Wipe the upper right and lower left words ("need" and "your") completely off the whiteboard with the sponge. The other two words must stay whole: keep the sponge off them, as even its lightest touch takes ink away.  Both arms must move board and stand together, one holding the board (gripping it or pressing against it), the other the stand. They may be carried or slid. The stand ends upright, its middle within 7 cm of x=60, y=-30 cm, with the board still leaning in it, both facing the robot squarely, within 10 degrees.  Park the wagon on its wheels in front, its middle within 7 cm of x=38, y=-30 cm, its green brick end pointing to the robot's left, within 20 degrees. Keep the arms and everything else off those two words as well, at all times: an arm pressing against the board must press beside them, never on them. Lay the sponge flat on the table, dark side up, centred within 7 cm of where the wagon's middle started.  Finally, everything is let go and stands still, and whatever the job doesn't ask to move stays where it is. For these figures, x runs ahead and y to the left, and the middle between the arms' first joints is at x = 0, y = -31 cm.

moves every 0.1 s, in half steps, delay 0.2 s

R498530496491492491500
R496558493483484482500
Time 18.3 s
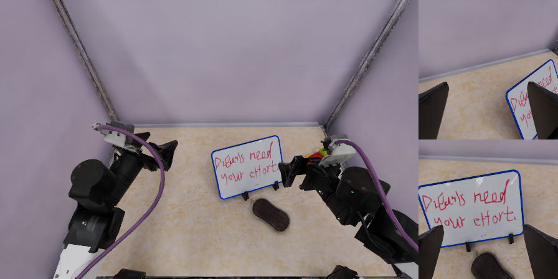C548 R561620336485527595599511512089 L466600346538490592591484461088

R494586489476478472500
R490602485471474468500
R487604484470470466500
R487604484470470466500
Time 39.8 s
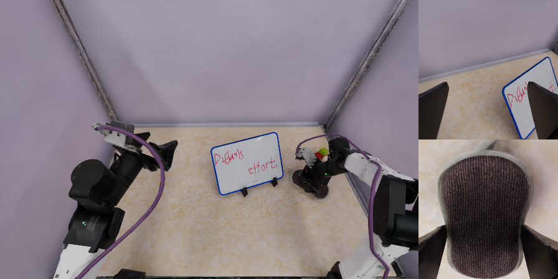C548 R606695359477594527569497572081 L466600346538490592591484461088

R502518499497506499490
R501516493496504500490
R499516485491504500490
R498512483489504501490
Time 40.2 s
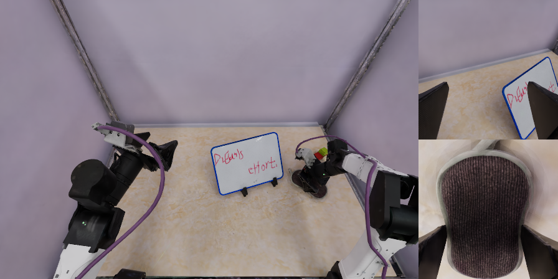C548 R607697361478593529571495571081 L466600346538490592591484461088

R497506481491504500490
R497504481491504500490
R497504481491504500490
R498504483492502502514
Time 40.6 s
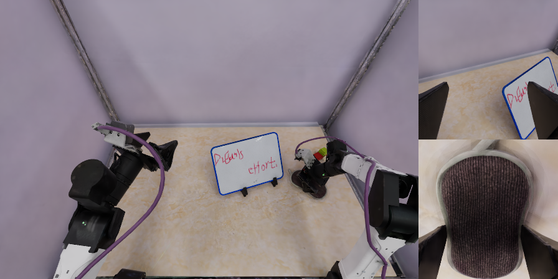C548 R607698361478593529571495570081 L466600346538490592591484461088

R498502483492502502508
R497502486494500501507
R496502489
R497500495
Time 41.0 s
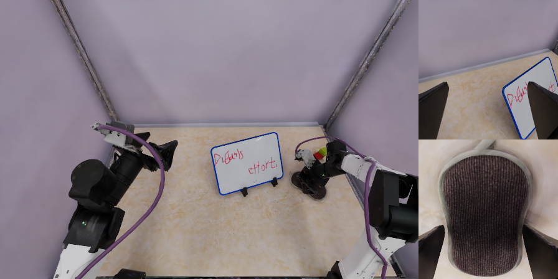C548 R607699360478594527572497570087 L466600346538490592591484461088

hold
R499488498
R500474500
R501442502
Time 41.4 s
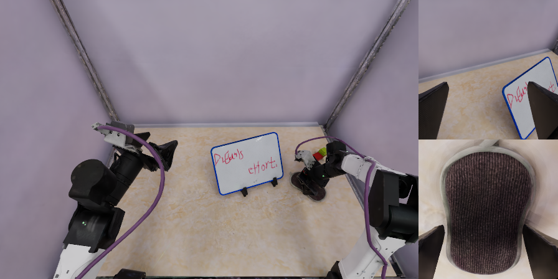C548 R607699359478594525572498570087 L466600346538490592591484461088

R501408506
R503410514508500498500
R503422519512500498500
R502450512511500499500
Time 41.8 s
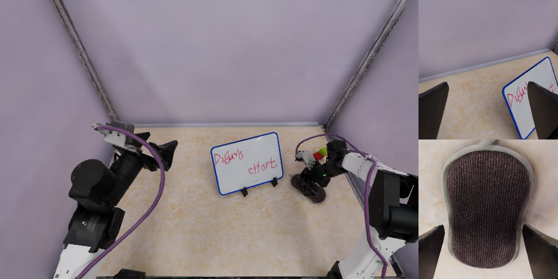C548 R607694358477595522572502570087 L466600346538490592591484461088

R502468508506500499500
R503472514508500498500
R502470517509500500500
R503472519511500499500
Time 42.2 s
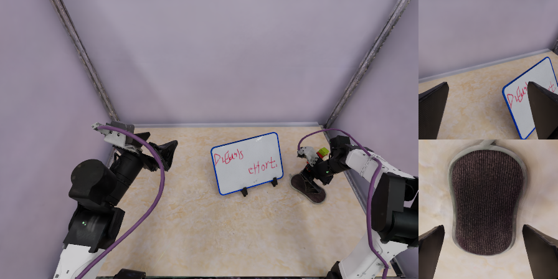C548 R606691357477595521572502569087 L466600346538490592591484461088

R503476514509500500500
R500484509506500499500
R499492507
R497500504
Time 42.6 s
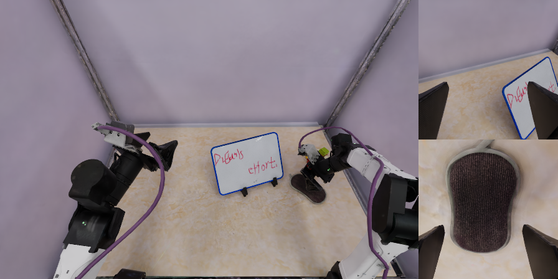C548 R607688359478594525572499569087 L466600346538490592591484461088

hold
hold
hold
hold
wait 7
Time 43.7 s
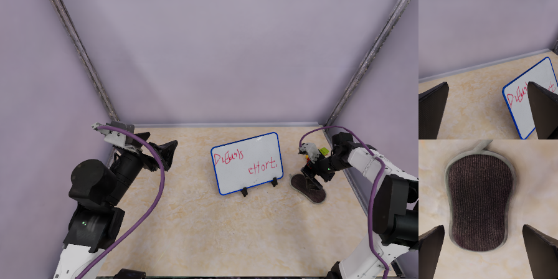C548 R607687359478594526572498569087 L466600346538490592591484461088

hold
R489504497502504504460 L520522503494494501460
R479504495505508504460 L540546506486490503460
R469504494508512507462 L553568510480484504460
R459500493511514508489 L550588516473476505460
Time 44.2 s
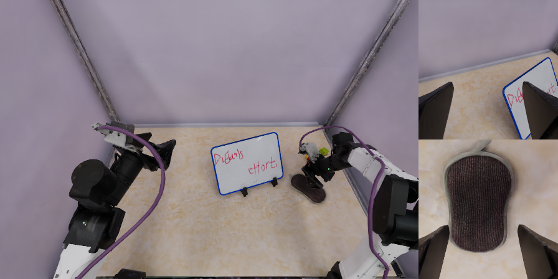C548 R607688359478594527574498568049 L469600346538490592591484461050

R456492499514514508493 L538594523471468509460
R456490503515514507500 L533592523473464508471
R469492506513510507500 L511564519481470508492
R468496504511510508500 L510562518483470507500
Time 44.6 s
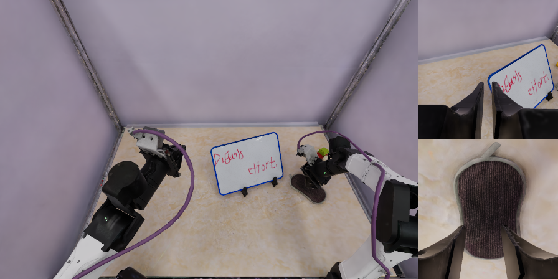C548 R602689357478592532578497562039 L482612347534503594593482467000

R467496502511512508500 L515560515482470505500
R461498499511514508500 L534570513479472503500
R466494500510510506500 L530556509482478501500
R468492504512510505500 L524552510484476500500
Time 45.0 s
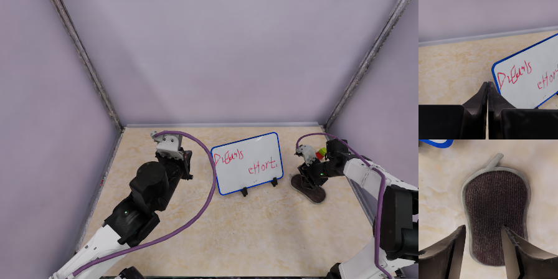C548 R598689357477590536582497557039 L487622348525514596596484478000

R471494505514512504500 L525546509486474499500
R468498499515514506500 L542554506481474499500
R475498500511512503500 L532538508486480499500
R478496505513514502500 L530530509486478496500
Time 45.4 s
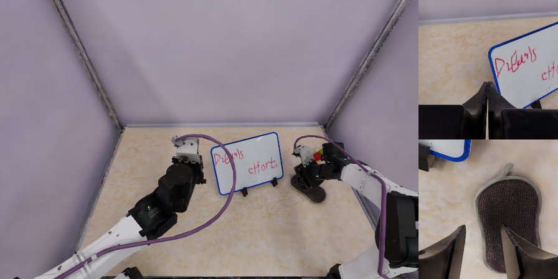C548 R593689356476588541585498553039 L494634350516525596598487487000

R477496508513514502500 L529526507488474495500
R470498503514516504500 L548536508485474497500
R477496504511512503500 L536534503487480498500
R478494505513514502500 L530542504486478499500
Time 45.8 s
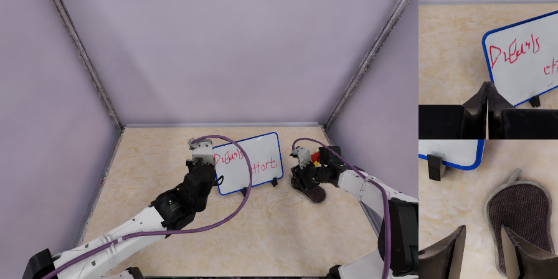C548 R589689356477586546588498548039 L501641351508532594599487496000

R477494508514516504500 L529540503486476499500
R471498502515516503500 L547544506483474498500
R477496504513512502500 L535536501487480500500
R479494507513514502500 L530546500485480501500
